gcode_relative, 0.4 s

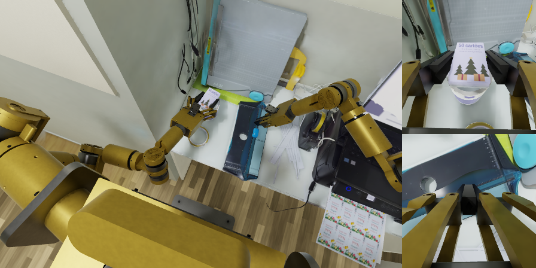R 505 -103 46, 10 36 -93, 97 -26 0, 0. L 487 118 134, 89 -15 -43, -17 -99 0, 53. Camera 18 -27 989, 34 13 -93, 36 -93 0

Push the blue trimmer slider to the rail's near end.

T1 G91 G1 X0.1 Y0.1 Z-3.3
T2 G91 G1 X0.0 Y0.0 Z0.0 A0.0 B0.0 C0.0 S12.9
